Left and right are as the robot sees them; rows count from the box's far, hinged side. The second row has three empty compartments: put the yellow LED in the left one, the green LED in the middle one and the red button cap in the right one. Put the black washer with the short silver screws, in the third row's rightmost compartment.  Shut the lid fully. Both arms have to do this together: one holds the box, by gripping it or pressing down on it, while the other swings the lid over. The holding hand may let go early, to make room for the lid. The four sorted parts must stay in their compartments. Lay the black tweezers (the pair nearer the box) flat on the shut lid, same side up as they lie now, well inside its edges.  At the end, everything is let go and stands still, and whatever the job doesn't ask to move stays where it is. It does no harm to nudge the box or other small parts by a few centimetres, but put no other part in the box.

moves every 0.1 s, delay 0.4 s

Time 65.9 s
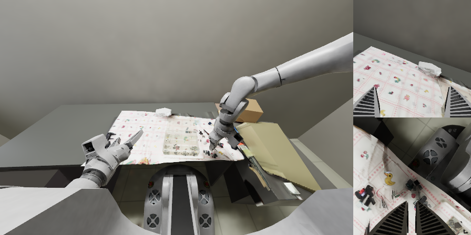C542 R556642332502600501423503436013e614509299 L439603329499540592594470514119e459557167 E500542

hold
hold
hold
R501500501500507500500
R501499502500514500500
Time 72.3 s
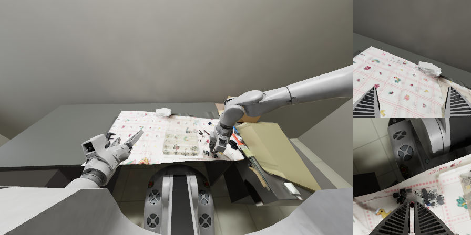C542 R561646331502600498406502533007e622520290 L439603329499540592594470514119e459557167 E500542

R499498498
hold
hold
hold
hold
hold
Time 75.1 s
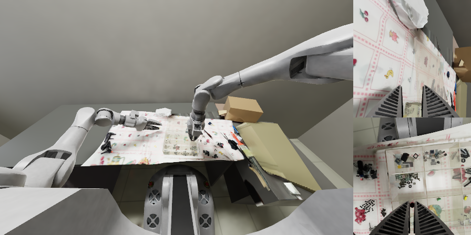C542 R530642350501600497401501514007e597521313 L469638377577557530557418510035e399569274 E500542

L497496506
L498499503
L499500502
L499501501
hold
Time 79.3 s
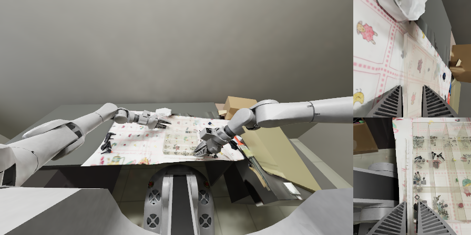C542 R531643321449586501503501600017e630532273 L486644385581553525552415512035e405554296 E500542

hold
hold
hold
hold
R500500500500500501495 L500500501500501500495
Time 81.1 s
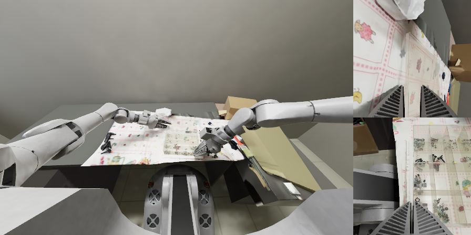C542 R530642321448586501503501600002e630532273 L487644384581553524552415511029e405554296 E500542

L499478506522513507500
Re500493503 L499476502521513507500
Re500492503 L499475500520513506500
R502499502 L499477496519512506500
R502499503 L499478494519512506500
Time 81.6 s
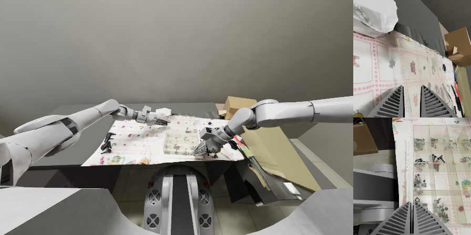C542 R530642321448586501503501600002e630531273 L485639387581554524558422478029e403549296 E500542

R502500502 L498479490519512506500
L498481487519513506500
L498483484520513506500
Re500491503 L498484482520513506500
Re499490504 L498485479521513506500
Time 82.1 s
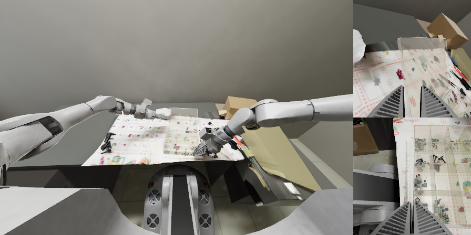C542 R530642321448586501503501600002e630530274 L485627387580554525557443441029e395544290 E500542

R500499502 L498485478522514507500
L498488477521514507500
L498490477520514507500e489496478
L498493477520513507500e491498478
L499501471519513506500
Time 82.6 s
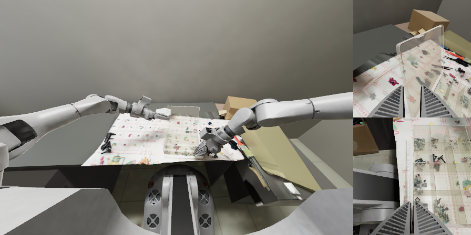C542 R530642321448586501503501600002e630528275 L485617379580554527545476414029e388539281 E500542

Re499491504 L499502471520514506500
Re499491504 L497500476521514507500
R500499501 L498501477521513507500
L498501477520513507500
L498504475520513506500
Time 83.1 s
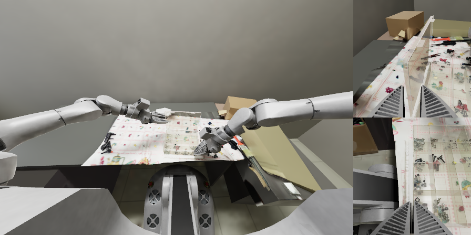C542 R530642321448586501503501600002e630527275 L485612368580553527523515404029e383536272 E500542

L498504477521513506500e497499486
L499507478518512506500e498501488
Re499492503 L500515473514511505500
Re499491504 L500510481511508504500
R501499502 L500504489508506502500
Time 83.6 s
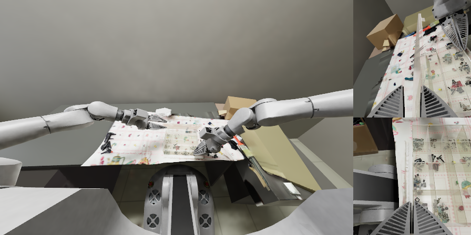C542 R530642321448586501503501600002e629526277 L485611357580552529497552415029e381532266 E500542

R501499503 L500502495504503501500
R500499502
hold
hold
hold
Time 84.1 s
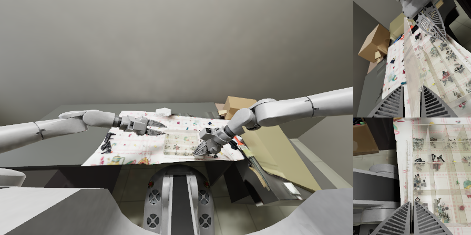C542 R530643320448586501503501600002e629524277 L485615348581552528481568429029e380531262 E500542

hold
hold
R500500500500500500516
R500500500500500500516
R500500500500500500511
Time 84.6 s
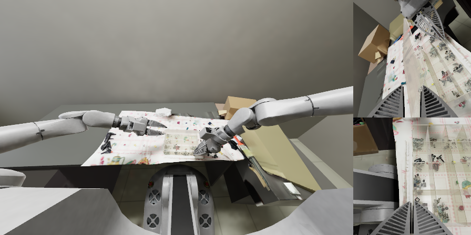C542 R530642321448586501503501600002e629524278 L485615348581552528480568429029e380531262 E500542

hold
hold
hold
hold
R507490499
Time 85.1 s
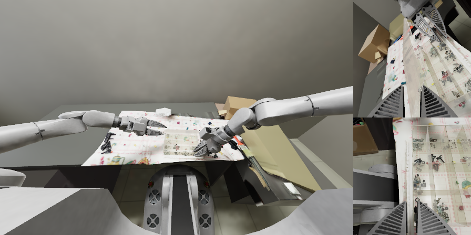C542 R530642321448586501503501600017e629523277 L485615348581552528480568430029e380531262 E500542

R513479499
R515475505502497500500 L500502496504502501500
R515477510503494499500 L500505492507505503500
R515486518505483498500e497485509 L500509485512509504500
R517493525508475496500e492481525 L500511483516511505500
R519497528509470494500 L499514480516511505500e499504491
R519498527508468494500 L500514481515511505500e499505490
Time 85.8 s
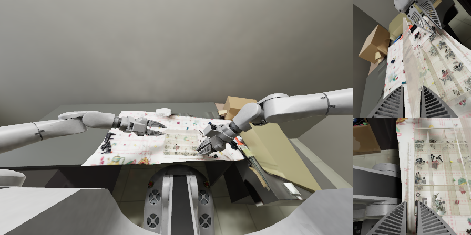C542 R535636321449586499500501600017e631522273 L485615348580552529478571433029e380531262 E500542

R519500527508467495500 L501527472513511505500
R520502525508467494500e483503530 L500525477516511505500
R519502524508467494500 L502519482516511504500
R519504522507468494500 L502516486515510504500e500509491
R520503523507467494500 L501510492512507504500e500510490
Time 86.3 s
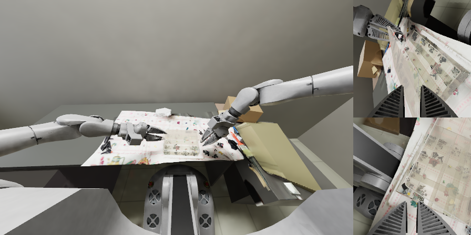C542 R544632335458590490456489589017e626515283 L484621340580552529460583461029e380532259 E500542

R520502525507467494500 L500512487506505502500
R519502524507467494500 L495509490502502501500
R518502525508467494500e476514523 L490503498
R517503524507468495500e477517520 L487502501e499505493
R517507520506468495500 L486502502e499510491
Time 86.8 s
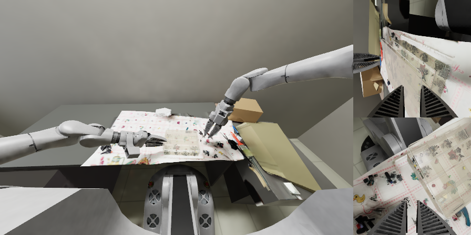C542 R553631350475595484414485548017e616516297 L484629333581551528449586492029e380534256 E500542

R513514514507468494500 L482503493497500500500
R508519509507468495500 L477495495
R503524501505472496500 L472487499
R499527494504476496500 L470486498e499491490
R497524494502484498500 L477495491496499499500e498503487
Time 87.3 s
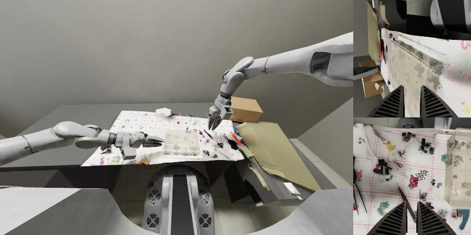C542 R562630365493599490401492491017e605521308 L480628333581551529449586495029e379534253 E500542

R497520495501491499500 L483501489496500499500
R499512498501497500500e499498501 L491502494
R497505499e499494501 L496501499e499507495
R498497505 Le499507495
R496498503
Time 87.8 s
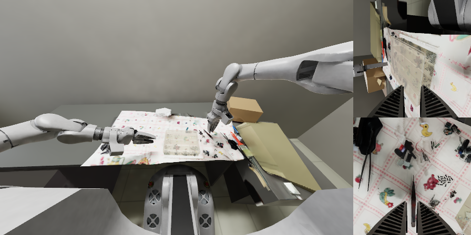C542 R563640367502600498412501453017e602527309 L468621333581551528449586494029e379529250 E500542

R498500501 L498501501
R498500501 L498501500
hold
hold
hold
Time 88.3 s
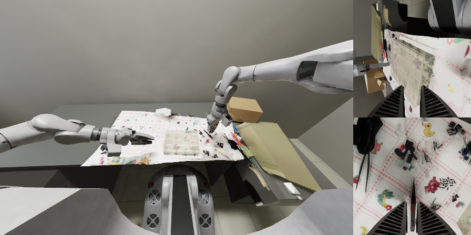C542 R563642367502600499413501451017e602527309 L467621333582550528449586494029e379530249 E500542

hold
R500504501
R499507502500501499500
R500509502
R500510500499502500500
R501510500e496498503
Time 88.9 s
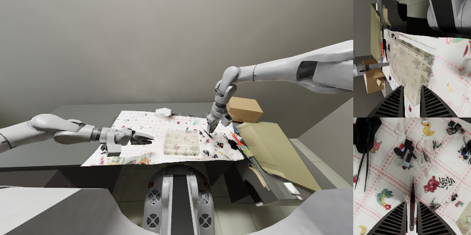C542 R562642367502600499413501451017e602527309 L466621332582551528449586494029e379530249 E500542

R501509500e496496503
R498503504501501500500
R499503503
R502504501
R502505500
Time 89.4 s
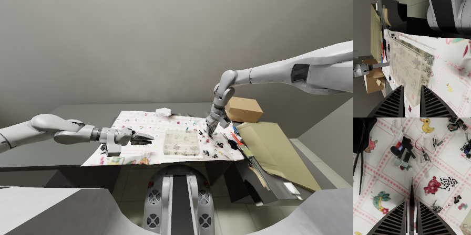C542 R562646367503600498412501453017e600528310 L466621332582551528449586494029e379530249 E500542

R502507500
R502506500e497496502
R503504499e498495502
R500500500
R500500500
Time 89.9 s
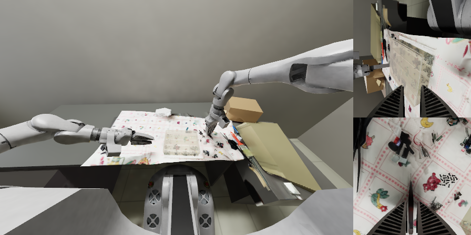C542 R561647368502600499412501453017e600527311 L466621332582551528449586494029e379530249 E500542

hold
R502501500
R502500500
R502500500
R502501501500500500495
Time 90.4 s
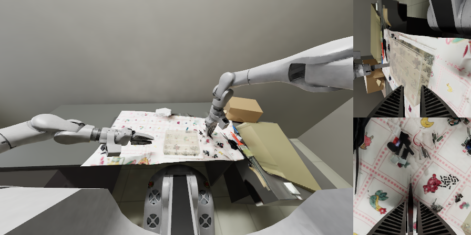C542 R561648367502600499412501453017e599526311 L466621333582551528449586494029e379530249 E500542

R502501501500500500495
R503501501500500499495
R502501500500500499495
R501501500500500500495
R500500499499500500495
R500500499499500500495
R500501499500500500495
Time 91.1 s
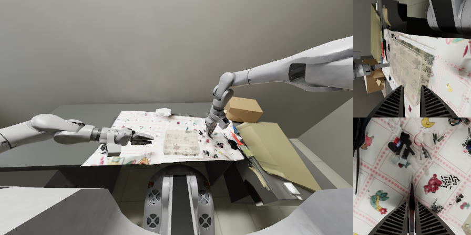C542 R561648368503600499412502453010e599526311 L466621332582551528449586494029e379530249 E500542

R500501499500500500508
hold
hold
hold
R499487499
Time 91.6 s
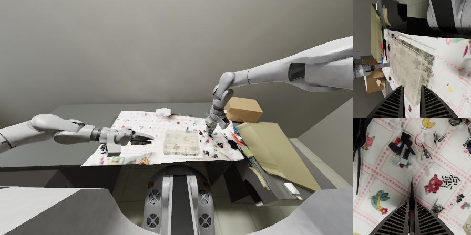C542 R562648368503600499412502453007e599526311 L466621332582551528449586494029e379530249 E500542

R498474499
R495458500
R493450500
R488458499501504500500
R484470498501508500500
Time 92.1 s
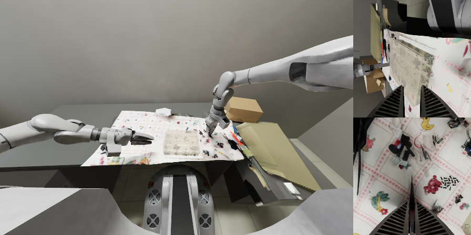C542 R562646367503600498412502453007e600524311 L466621332582551528449586494029e379530249 E500542

R476485495501518500500
R466492492502526500500
R462495491502531499500
R460496489501532499500
R460498487501533499500
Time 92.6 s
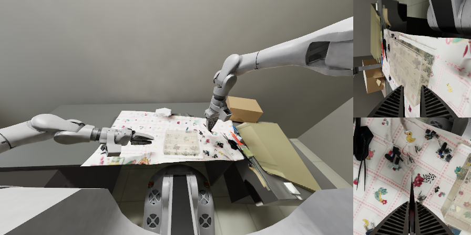C542 R556630364502600497407501463007e601514310 L466621332582551528449586494029e379530249 E500542

R460499486501533499500
R459499485501533499500
R458499485501533499500
R462501484501530499500
R465502484500528499500
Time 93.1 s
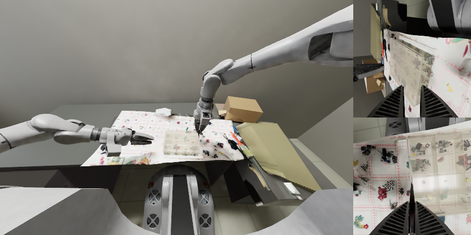C542 R538629356501600496402501518007e598509311 L466621332582551528449586494029e379530249 E500542

R473504488500521500500
R482508492500516500500e486515507
R490512494500508500500e492516504
R494515494
R496511496
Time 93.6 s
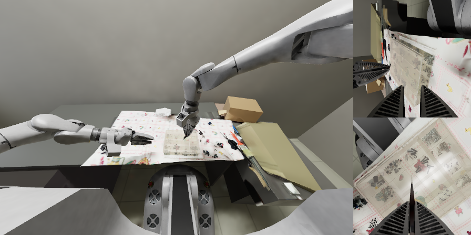C542 R519629349499600497425501566007e589510316 L466621332582551528449586494029e379530249 E500542

R498506500
R500504503
R500503503
R500502502
R500502502
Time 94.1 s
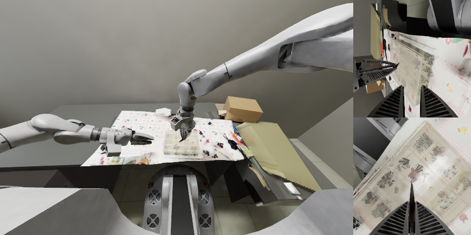C542 R515634345499600497432502573007e585515317 L466621332582551528449586494029e379530249 E500542

R501501502
R501501502
hold
hold
hold
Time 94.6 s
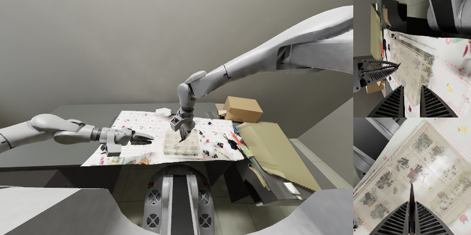C542 R515635346499600497432501573007e585516318 L466621332582551528449586494029e379530249 E500542

hold
hold
R500500500500500500514
R500500500500500500513
R500500500500500500508
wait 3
R501488499
R502475499
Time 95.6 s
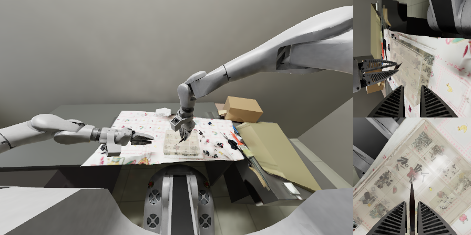C542 R515635346499600497432501573019e585515317 L466621332582551528449586494029e379530249 E500542

R510466494
R518464489
R526465484
R531467483
R525473486
R518479490
R509489494
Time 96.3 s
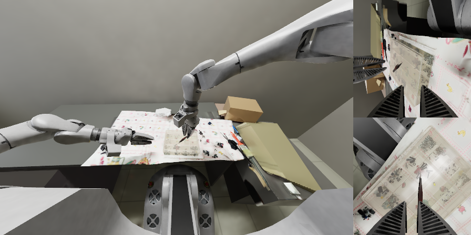C542 R520623343499600498432501573019e591508314 L466621332582551528449586494029e379530249 E500542

R502495497
R500498498
R500498497
R500498497
R500499497
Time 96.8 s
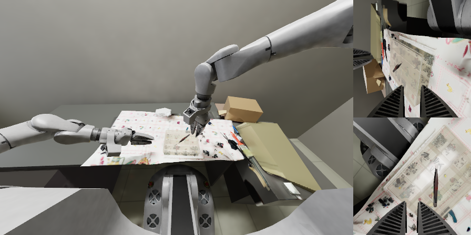C542 R530614338499600498432501574019e601501308 L466621332582551528449586494029e379530249 E500542

R499499498
hold
hold
hold
hold
hold
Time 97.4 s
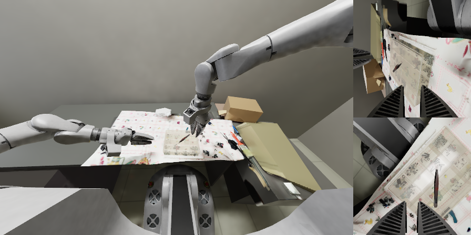C542 R530614338499600498432501574019e601501308 L466621332582551528449586494029e379530249 E500542

hold
hold
hold
hold
hold
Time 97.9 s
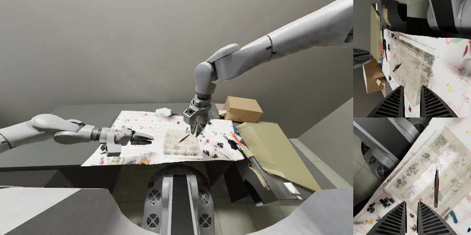C542 R530614338499600497432501574019e601501308 L466621332582551528449586494029e379530249 E500542

hold
hold
hold
hold
hold
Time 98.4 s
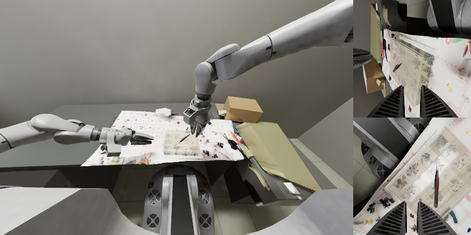C542 R530614338499600497432501574019e601501308 L466621332582551528449586494029e379530249 E500542

done
